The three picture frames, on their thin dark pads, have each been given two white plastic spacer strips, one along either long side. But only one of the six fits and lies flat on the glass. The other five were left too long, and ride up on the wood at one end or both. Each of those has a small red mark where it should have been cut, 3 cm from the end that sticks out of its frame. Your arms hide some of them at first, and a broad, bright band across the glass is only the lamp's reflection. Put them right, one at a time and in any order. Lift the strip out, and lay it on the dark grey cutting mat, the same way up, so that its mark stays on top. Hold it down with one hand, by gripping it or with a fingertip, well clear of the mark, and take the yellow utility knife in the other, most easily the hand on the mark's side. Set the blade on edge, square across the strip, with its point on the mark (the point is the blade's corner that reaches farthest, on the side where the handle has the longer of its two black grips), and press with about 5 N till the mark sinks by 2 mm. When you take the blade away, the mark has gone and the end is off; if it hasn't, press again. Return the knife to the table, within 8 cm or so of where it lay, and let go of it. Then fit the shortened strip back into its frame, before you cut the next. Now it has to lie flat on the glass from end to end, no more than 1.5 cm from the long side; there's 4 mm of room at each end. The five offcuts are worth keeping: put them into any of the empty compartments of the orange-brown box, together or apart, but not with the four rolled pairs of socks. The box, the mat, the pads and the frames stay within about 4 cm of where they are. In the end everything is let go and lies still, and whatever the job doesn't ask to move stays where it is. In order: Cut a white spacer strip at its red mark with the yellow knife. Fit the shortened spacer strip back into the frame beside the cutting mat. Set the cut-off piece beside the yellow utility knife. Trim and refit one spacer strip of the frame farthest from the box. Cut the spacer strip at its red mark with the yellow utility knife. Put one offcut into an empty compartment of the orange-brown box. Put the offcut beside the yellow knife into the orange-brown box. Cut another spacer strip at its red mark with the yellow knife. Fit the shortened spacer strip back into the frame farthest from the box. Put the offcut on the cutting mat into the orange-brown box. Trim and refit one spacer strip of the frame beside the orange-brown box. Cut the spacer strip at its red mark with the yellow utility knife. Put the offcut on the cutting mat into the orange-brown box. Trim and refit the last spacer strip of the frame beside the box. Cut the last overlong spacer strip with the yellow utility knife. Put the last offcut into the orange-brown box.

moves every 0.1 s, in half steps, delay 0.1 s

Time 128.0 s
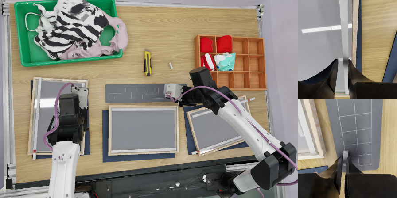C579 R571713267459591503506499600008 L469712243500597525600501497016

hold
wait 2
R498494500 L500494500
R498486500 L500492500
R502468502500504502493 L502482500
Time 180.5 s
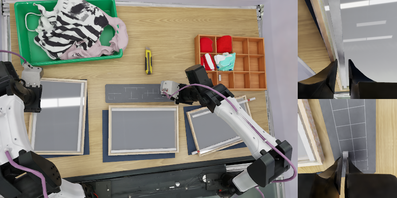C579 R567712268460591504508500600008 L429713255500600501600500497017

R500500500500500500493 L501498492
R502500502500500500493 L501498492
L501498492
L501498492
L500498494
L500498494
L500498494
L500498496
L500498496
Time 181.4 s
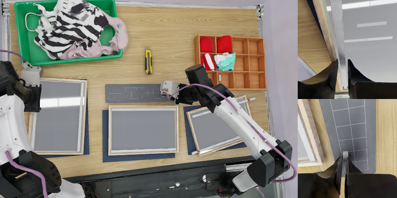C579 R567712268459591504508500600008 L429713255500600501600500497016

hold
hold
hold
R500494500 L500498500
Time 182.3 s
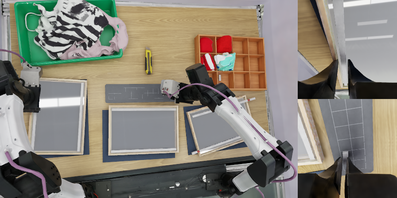C579 R567710269459591504509500600008 L428711255499600499600501497016

R541432515502548504493 L528432504508502497500
R551426522504562504493 L552426502512502495500
R562430530506578504493 L588430504522500494500
R570446533506588504493 L618438510531500492500
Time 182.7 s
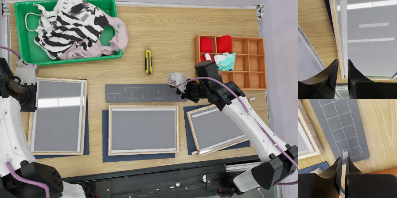C579 R572703272459590511528502596009 L429700256496600504600504497016

R576464535506596502493 L649462514537500488532
R578472537508600503493 L659482525545498487532
R575468541510602503493 L659498543553496486524
R577460545514602503493 L657504555557494486500
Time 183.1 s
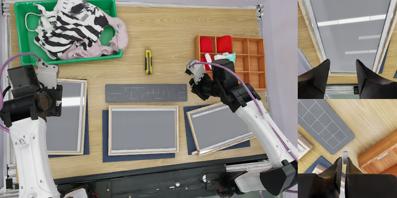C579 R583700276466590526566503576009 L450691256496598520600505495047

R579456549516602503493 L653506573561494486500
R583456550516602501493 L650508586565492486500
R581468546514592499493 L646508598565492488500
R579478544514582499493 L641506608567490489500
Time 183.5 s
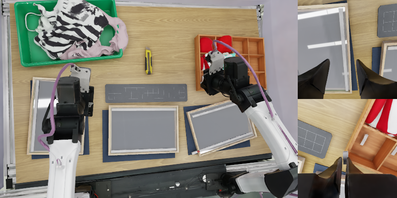C579 R593697282480590540592503539009 L475691262501589545600502493047

R567494545516564497493 L638500618567488491500
R555512546516550497493 L636498624569488491500
R539538541514534497493 L634504627563486490500
R528564532510522495493 L630520627557486490500
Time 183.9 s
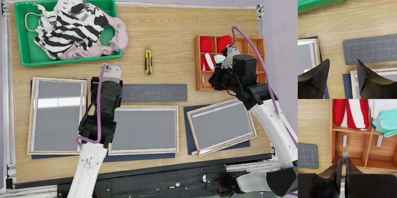C579 R602697287492588547599503512008 L498689275503572569600502493047

R519578519504514494493 L626528623551488491500
R515570515504510494493 L626518627551488491500
R513544517508510495493 L626504629551490489500
R513524517510508495493 L622500625547492489500
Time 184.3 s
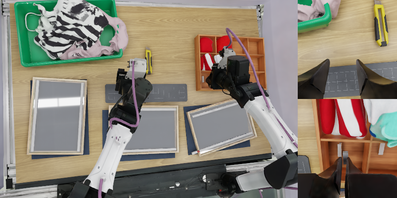C579 R603707288494588546600503507009 L517697289502559580600504495047

R513512515510508495517 L603514603537492490500
R513510511506508494517 L584528584527494492500
R514510507505508492515 L560534558519494493500
R516510505503508492500 L541536543512496495500
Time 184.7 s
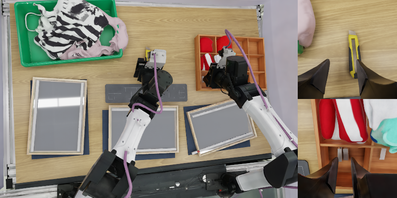C579 R603708290494587549600503507024 L533700303502547588600502497047

R516510505505508492500 L524530528510496495500
R514508505504508494500 L517524521508498495500
R512506503504506494500 L513518515508498495500
R508504501502504496500 L513516513506500494500
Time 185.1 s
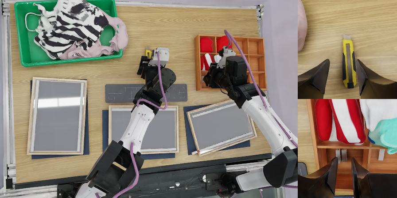C579 R604709290496587550600501505024 L536703306500545589600502499047

R506502500 L513516511506500494500
L513516509506500494500
L513518509504500496500
L513518509504500496500
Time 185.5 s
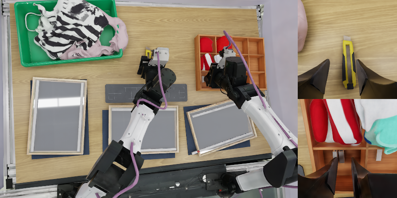C579 R605710291498586551600500504024 L536702307500544590600502499047

L512518507
L508508507
L504496506
L502490504
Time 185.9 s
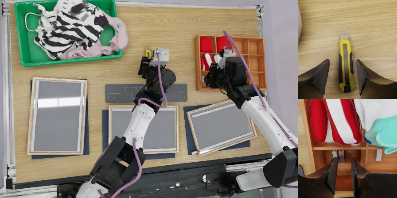C579 R605710290498586551600500504024 L537706307500544590600501499047

L500494502
hold
hold
hold
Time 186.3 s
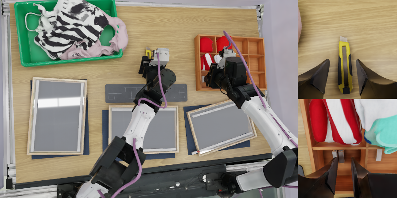C579 R605710290499586550600500504024 L537705308501543590600500499047

R498490498
R498484498
R498464496
R498446494
R499416490500502500500
R498388494504504502500
R501380484504518502500
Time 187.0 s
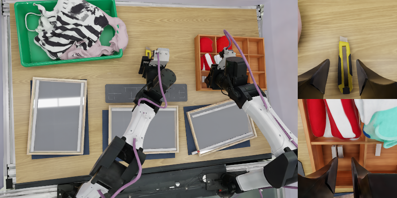C579 R605707288499588547600499503024 L537705308501543590600500499047

R506392470500532502500
R514428447492554501500
R523456429486572503500
R526480416484592505500
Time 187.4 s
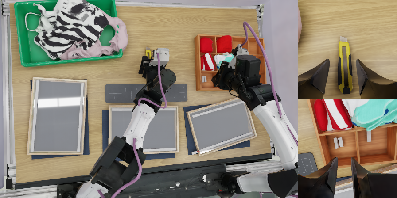C579 R607695286505588547599501487024 L537705308501543590600500499047

R526488410484604505500
R527496404485612507500
R529506396483616507500
R531510392485612509500
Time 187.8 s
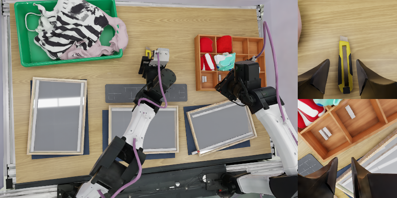C579 R611695275520592534583503444024 L537705308501543590600500499047

R533510394487608509500
R533514404489592507500
R530516416492580505500
R526520436494558502500
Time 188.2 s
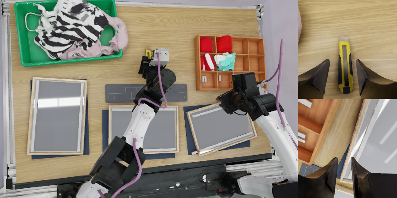C579 R614699262526595517548502412024 L537705308501543590600500499047

R520522449496540500500
R510514467498522500500
R507508482500512500500
R504498494502508500500
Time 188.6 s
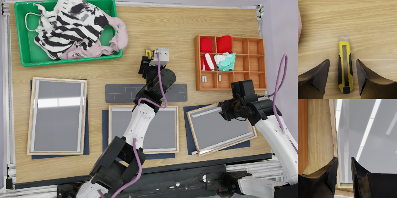C579 R616704254528596508530500405024 L537705308501543590600500499047

R504494496
R502492494
R503492490
R503492490
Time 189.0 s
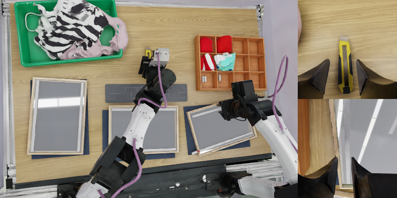C579 R616704255528596509528501404024 L537705308501543590600500499047

R503492490
R503492490
R503494488
R503496490
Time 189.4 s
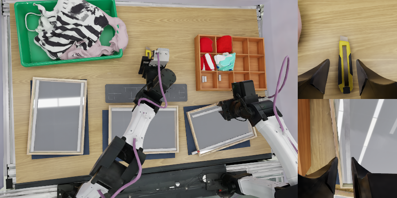C579 R616703255527596510527502404024 L537705308501543590600500499047

R503500490
R502502494
R502502496
hold
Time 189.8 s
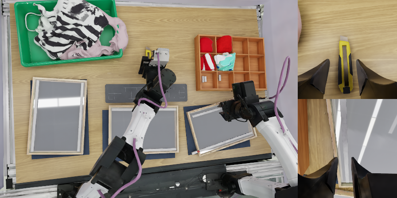C579 R617703254528596509527501404024 L537705308501543590600500499047

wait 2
R500508500 L500506500
R500516502 L502512498500498500500
R498522502 L502518498
R497524508 L502524498500496500500
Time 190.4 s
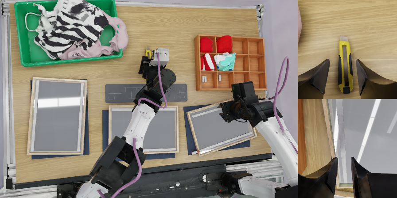C579 R617704253528596507527499404024 L537705308501543590600500499047

R497528512 L502530498
R497528514 L502534498
R497526514 L504536498
R497526514 L502544498
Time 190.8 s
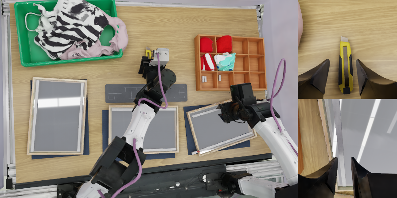C579 R617706252528596507527500404024 L537705308500542591600500500047

R497526514 L502552496
R497526512 L502556494
R497524512 L501564492
R497520512 L499568490494498504500
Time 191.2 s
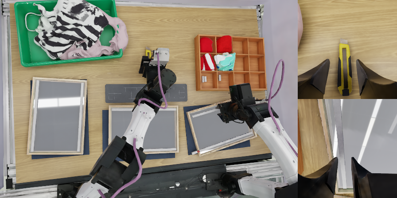C579 R617708252528596508527501404024 L537704309500541591600499501047

R497518510 L499564488494500504500
R497516510 L499562488492500503500
R497516508 L499558488492500503500
R498514506 L499558488492500503500
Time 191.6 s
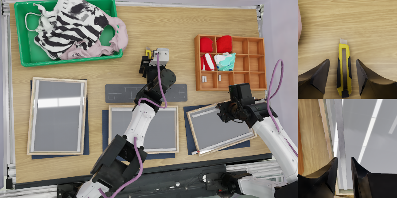C579 R617709253528596509527501404024 L538705309500540592600499501047

R498508506 L497558488492500503500
R500502504 L497560488492500503500
L497556486492500503500
L497540488494500504500
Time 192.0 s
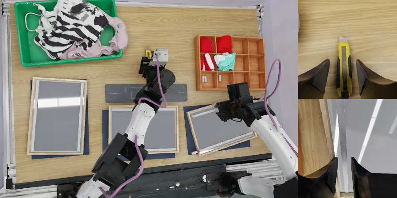C579 R617710254528596509527501404024 L537709309499542591600499501047

L500516494
L500504498
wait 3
L498504498
hold
hold
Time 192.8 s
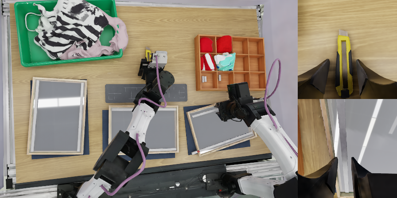C579 R617710254528596509527501404024 L537712308499543590600500501047

hold
hold
hold
R500500498498498498476 L500502498498500502460
R500500498498498498476 L500502498498500502460
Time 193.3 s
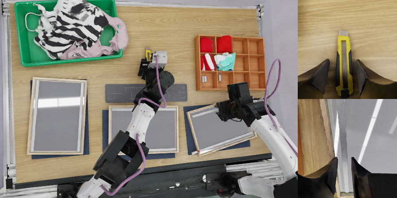C579 R617710254528596509527501404020 L537712308499543590600500501042

R500500500498498498485 L498502498498500502464
R500498500500500498493 L498502498498500502473
R500498500500500500492 L498502498498500502473
R502498500500500498492 L498502498498500500473
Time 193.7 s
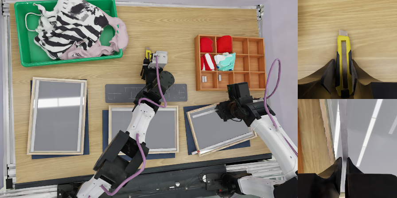C579 R617710254528596509527501404009 L537712307499543590600500501028

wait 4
R502492500 L498496500
R502488500 L498490498
R500470500 L498474498
R498456504502498502492 L496460496
R487436509502488504492 L485440483495496492490
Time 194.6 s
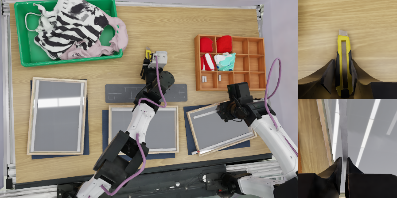C579 R618709253530595507527498404009 L537712307499543590600500501028

R479422511504478504492 L476422472491494483490
R463416512504460504492 L459412453486488467490
R449414511504442504492 L454400443485482451490
R435422512502420506492 L438398436483472433490
